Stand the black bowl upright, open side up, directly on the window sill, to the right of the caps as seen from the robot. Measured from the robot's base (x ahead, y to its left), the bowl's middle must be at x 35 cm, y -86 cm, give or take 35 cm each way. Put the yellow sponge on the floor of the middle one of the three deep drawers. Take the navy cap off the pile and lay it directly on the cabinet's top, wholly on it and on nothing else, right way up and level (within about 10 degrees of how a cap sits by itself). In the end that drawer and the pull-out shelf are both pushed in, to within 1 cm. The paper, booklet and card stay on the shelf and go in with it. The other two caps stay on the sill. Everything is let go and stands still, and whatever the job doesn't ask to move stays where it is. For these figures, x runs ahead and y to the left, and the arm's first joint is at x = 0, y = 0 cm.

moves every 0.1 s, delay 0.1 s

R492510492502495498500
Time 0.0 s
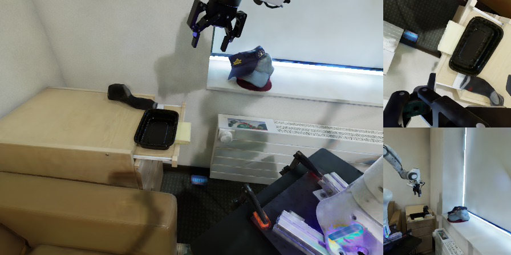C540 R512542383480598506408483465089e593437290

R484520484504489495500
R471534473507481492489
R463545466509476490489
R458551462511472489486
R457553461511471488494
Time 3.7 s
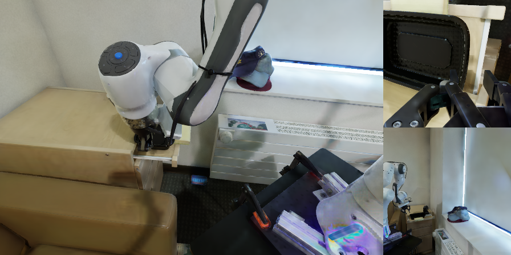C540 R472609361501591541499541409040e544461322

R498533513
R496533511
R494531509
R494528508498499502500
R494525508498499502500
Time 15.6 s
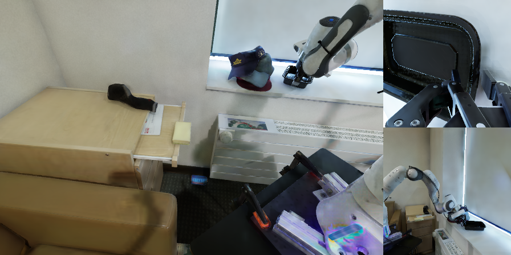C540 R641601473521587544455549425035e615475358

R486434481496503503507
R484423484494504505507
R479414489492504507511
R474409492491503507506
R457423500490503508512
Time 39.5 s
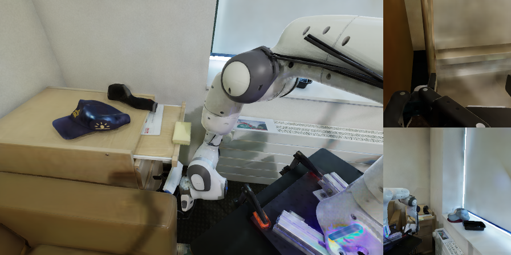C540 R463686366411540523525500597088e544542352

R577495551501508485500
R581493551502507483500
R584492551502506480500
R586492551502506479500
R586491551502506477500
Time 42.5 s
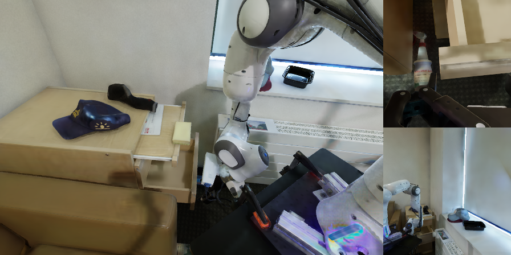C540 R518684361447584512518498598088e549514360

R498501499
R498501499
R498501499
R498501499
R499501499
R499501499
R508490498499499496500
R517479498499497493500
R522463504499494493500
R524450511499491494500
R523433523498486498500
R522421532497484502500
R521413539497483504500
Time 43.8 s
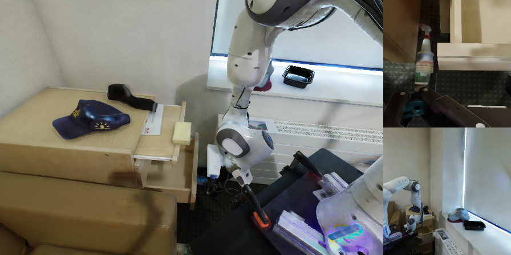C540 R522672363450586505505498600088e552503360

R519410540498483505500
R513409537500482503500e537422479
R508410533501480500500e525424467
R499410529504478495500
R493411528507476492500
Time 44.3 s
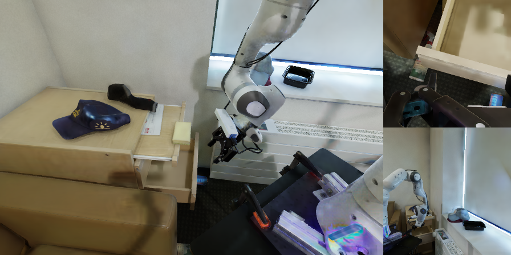C540 R527642380445583490478497597088e565478357

R488412529512474488500
R485414529515474485500
R481417529518473483500
R479419529519472483500
R477436523519470483500
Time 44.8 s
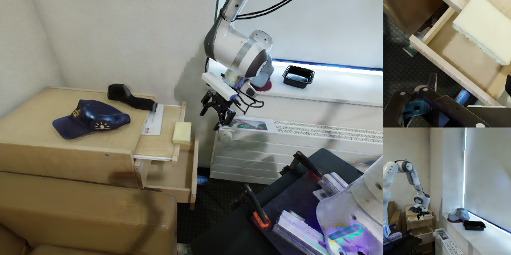C540 R519611392462592487441487580088e565458338

R476453518518468484500
R474484508515466484500
R470508502513464485500
R467529498510463485500
R464543497509463486500
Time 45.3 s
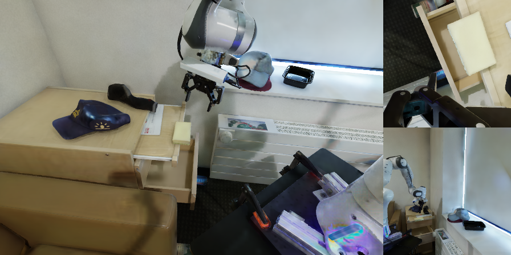C540 R509598393485599494409489541088e561452326

R468544501508468488500
R472541506507473490500
R483528512505482493500
R490516517504490496500
R495507520503495498500
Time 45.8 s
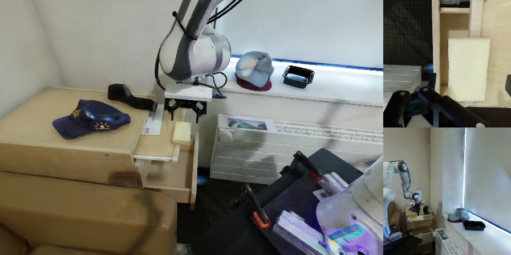C540 R499610387499600497400499507088e549459327

R497502519503497499500
R498501517503498499500
R497501514
R497502511
R497503506
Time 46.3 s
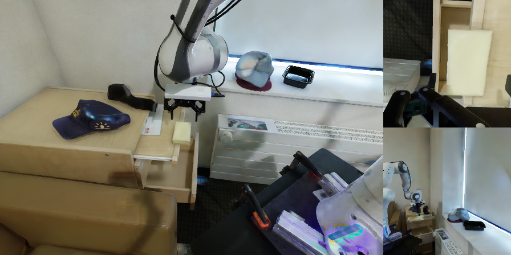C540 R498611390500600499400500504088e548461328

R498503503
R500502501
hold
hold
R501498499
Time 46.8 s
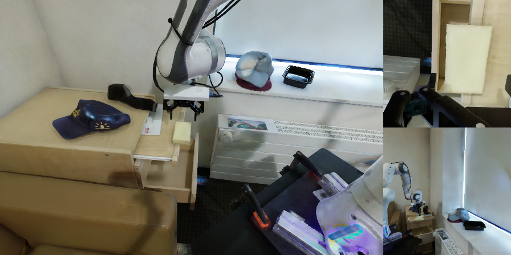C540 R498612392501600500400501503088e546462328

R500498499
R500498499
R500498499
R500498499
R500498499
R500498499
R499510498
R498522497
R497530496
R496536497
R495537498
R494535500
R493532501499502502500
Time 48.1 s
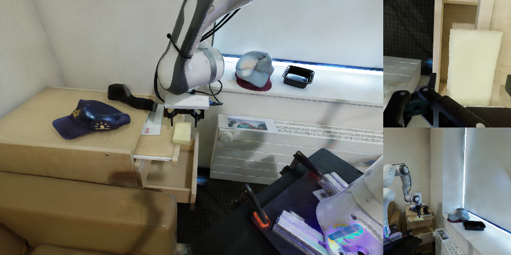C540 R499620390502600500400502502088e543466330

R493530502499502503500
R493523502499502503500
R494516502499502503500
R495510502499501503460
R495507501499501503460
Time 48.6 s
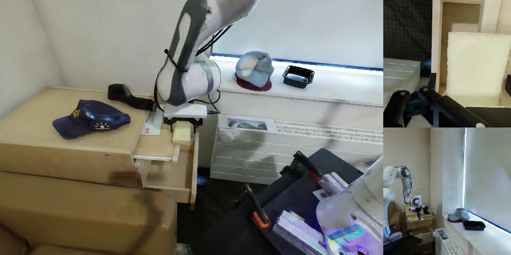C540 R498627390503600501400503503086e540471333

R495506501499501503460
R496506500499501503460
R497506500499501502460
R498505500499501501460
R499504500499500500460
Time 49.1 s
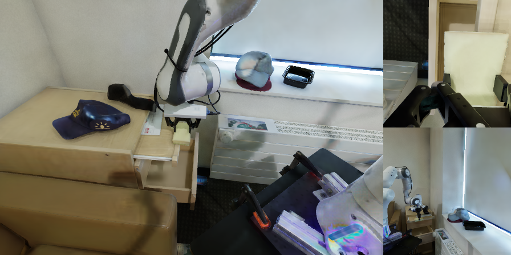C540 R497627391500600500400500504057e541472334

R499503500500500500460
R499503500
R500503499
R500503499
R500503499
R502496499
R504489499
R512487499500500502490
R519484498500500504490
R531485497500500508490
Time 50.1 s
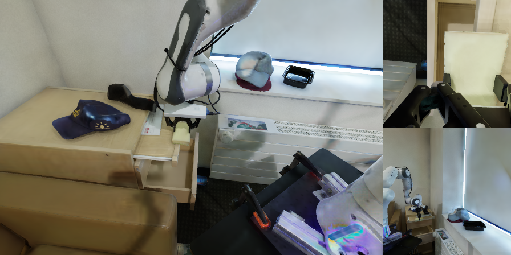C540 R497627391499600500400499504057e542472335

R542486495500501510490
R550488493500501511490
R552488490500500511490
R539487489500500508490
R525485489501499504490
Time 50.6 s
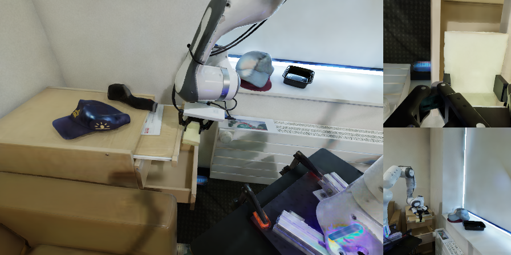C540 R509629393485599500401485505057e553470344

R512483490
R504482489
R502482490
R505483491
R507485494
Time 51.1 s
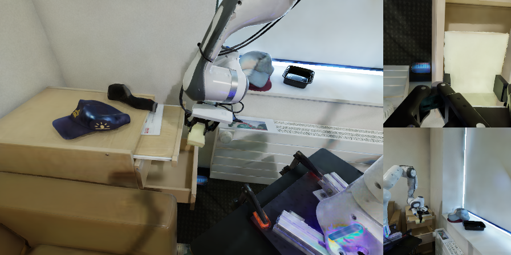C540 R512628391482598500402482504057e559469347

R506487497
R504492499
R502496501
R501501502
R500503502
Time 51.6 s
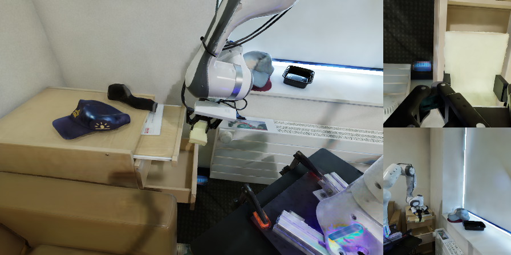C540 R513624390482598501402482503057e560465344

R500504502
R499504501
R498503501
R498503501
R498503501
R498503501
R498503501
R498503501
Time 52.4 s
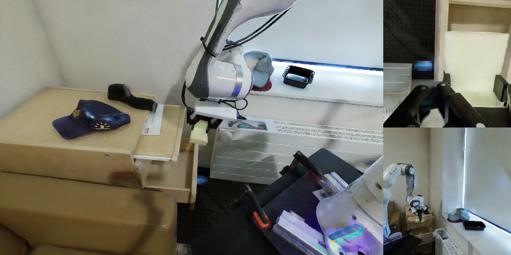C540 R514624390483599501402483503057e560465344

R498502502
R496514501500500504490
R495527499500500509490
R493535499500500512490
R493540501501499513490
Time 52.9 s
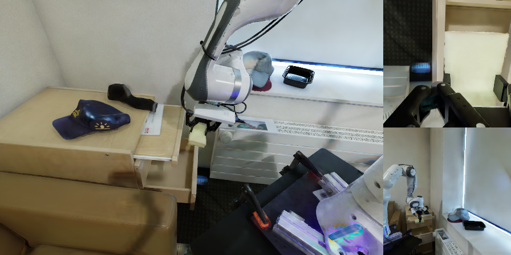C540 R512629388478598500402479505057e562469349

R486530504501499511490
R477518506502499508490
R466506507502498505490
R459498507503497504490
R453495506503497502490
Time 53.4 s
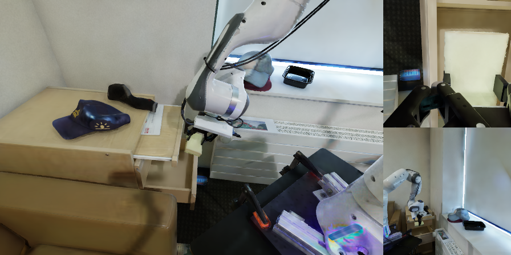C540 R508638389471596499404471506057e567480359

R451495504
R447496504
R443496504
R441496504
R442497504
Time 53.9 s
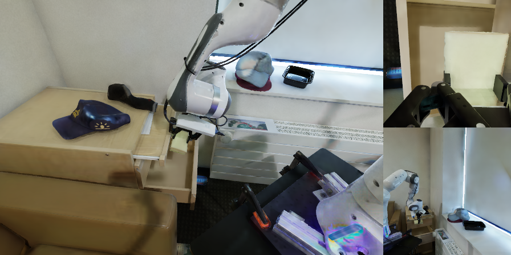C540 R493637390471596501404471504057e556482355

R447497505
R452498505
R460499505
R466499505
R470499505
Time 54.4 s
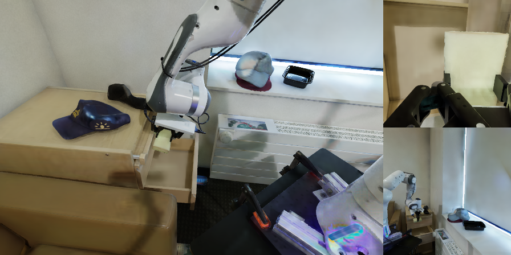C540 R476637390471596501405471504057e545485348

R472499505
R479499504
R486499504
R489498503
R489498503
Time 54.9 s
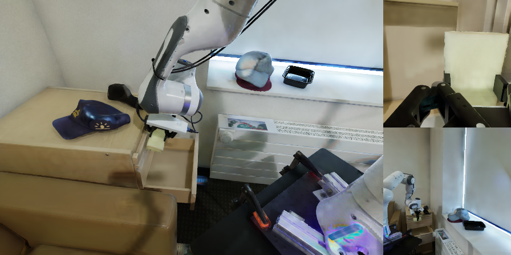C540 R471637390471596501404471504057e541487346

R489497503e502503503
R489497503
R489497503
R489497503
R489497503
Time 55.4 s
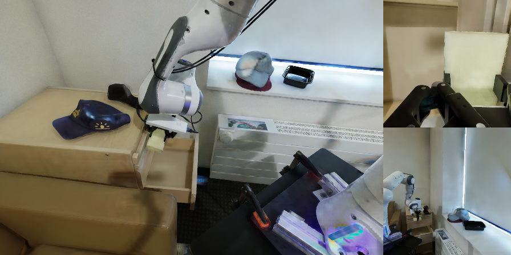C540 R471638390471596501404471505057e541487346

R489497502
R489497502
R489497502
R489497502
R503498500500500501490
R517500497500500499490
R531502494500499498490
R545505491500499496490
R550517489500499494490
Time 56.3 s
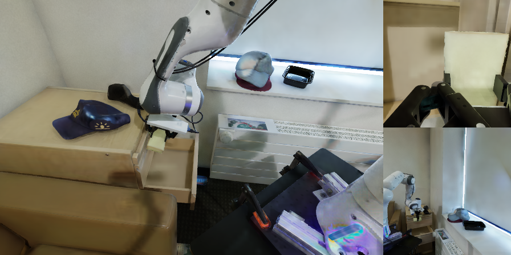C540 R473638390472596501404472505057e541487346

R550527487500498492490
R539545488501498491490
R528561490501497490490
R519574492502497489490
R511581495502498489490
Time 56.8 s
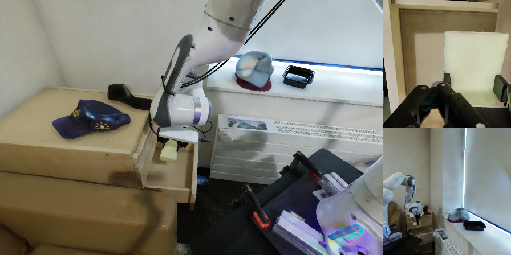C540 R485651386481598498402481506057e539493347

R506581498502499490490
R505578500501499492490
R504571503501499494490
R504566505501499496490
R504562507
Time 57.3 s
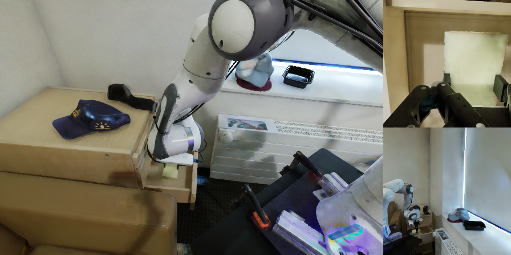C540 R486680383492600500400492504057e530518342

R503560507
R503554506
R503548506
R504539505
R504531505
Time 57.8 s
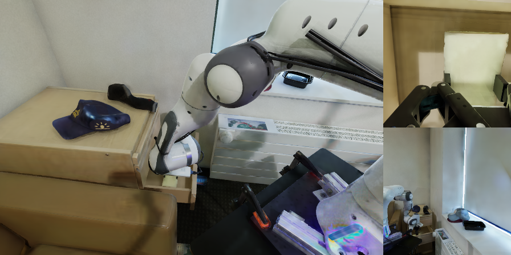C540 R485697384492600500400492504057e530536340

R505522504
R506515504
R507510503
R509507503
R510505502499500498533
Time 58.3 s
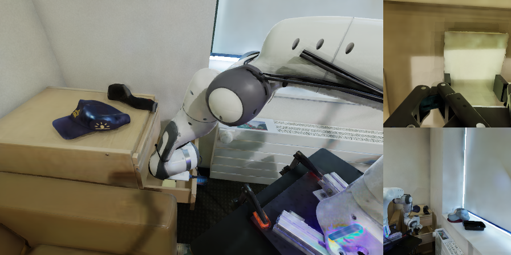C540 R484703385491600501400491504057e531544339

R511504502499500497533
R511504501499501497533
R511504501499500497524
R510503500500500498514
R507502500
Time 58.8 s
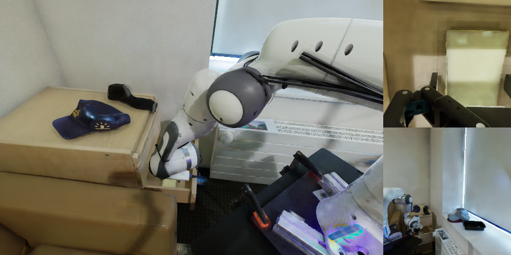C540 R485703385493600500400493504087e532544339

R504501499
hold
hold
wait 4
R501482500
R502466500
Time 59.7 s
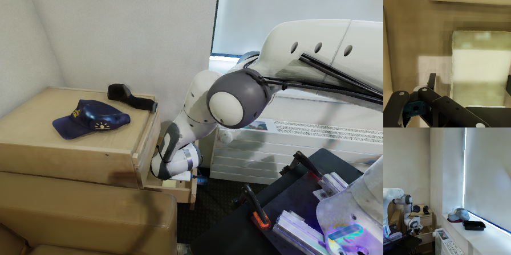C540 R487704385494600500400494504089e532543339

R503441499
R504421497
R506407494
R509400490497500500500
R524404486497499501500
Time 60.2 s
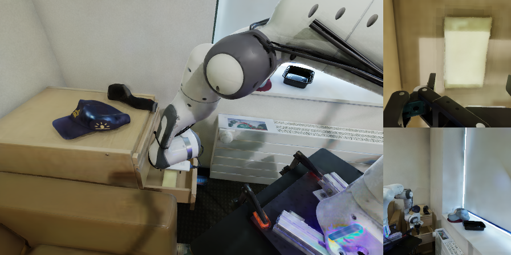C540 R485686388493600503400493505089e530527341

R539412484497499501500
R562443482497498503500
R579471481497498504500
R588494482498498505500
R590506485498498506500
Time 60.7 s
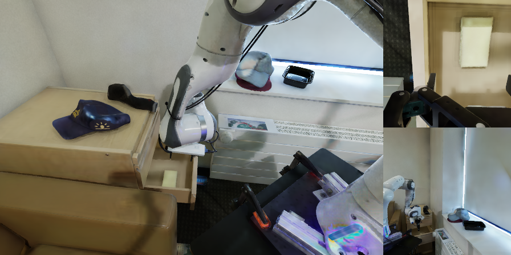C540 R501665387491600502401491506089e538502349

R581509488499497506500
R571509491500497507500
R555508494501497507500
R542507495501497506500
R521503496501497504500
